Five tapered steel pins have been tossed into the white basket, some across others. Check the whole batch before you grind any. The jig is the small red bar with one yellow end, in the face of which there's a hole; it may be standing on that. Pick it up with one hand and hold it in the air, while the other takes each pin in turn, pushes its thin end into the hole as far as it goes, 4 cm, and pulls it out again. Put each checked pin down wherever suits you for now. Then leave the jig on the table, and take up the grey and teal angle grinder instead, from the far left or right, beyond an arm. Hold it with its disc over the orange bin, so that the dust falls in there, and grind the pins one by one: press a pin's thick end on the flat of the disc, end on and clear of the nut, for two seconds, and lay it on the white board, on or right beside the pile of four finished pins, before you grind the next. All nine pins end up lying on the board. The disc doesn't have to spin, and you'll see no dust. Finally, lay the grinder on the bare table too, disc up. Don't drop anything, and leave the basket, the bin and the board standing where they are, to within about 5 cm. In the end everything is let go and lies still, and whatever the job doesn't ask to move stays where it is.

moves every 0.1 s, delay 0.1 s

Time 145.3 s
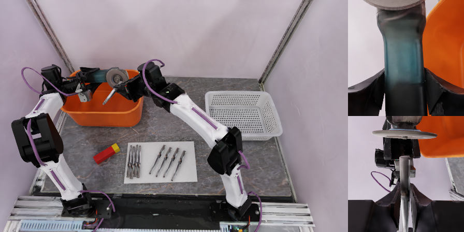C557 R442649377427540555523591464014 L415666410590509543507594467056

R499510501 L502500498
R499507501 L502500498
R499503501 L502500498
R499503502 L502500498
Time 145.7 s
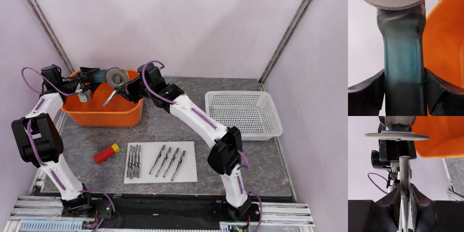C557 R442651377427542554524590463014 L415666410590509543507594467056

R499503501 L502500498
R499502501 L502500498
L502500498
L501500498
L501500498
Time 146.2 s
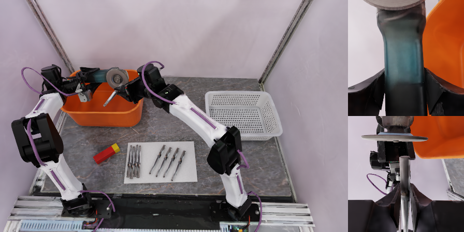C557 R442652377427542554525590463014 L415666410590509543507594467056

L502500498
R502497505500501501490 L501500498
R504495509501502501490 L501500498
R506494513501503501490 L501500498
R507491516502503502490 L501500498
R506489517502503502490 L501499498
R504488517502503503490 L501499498
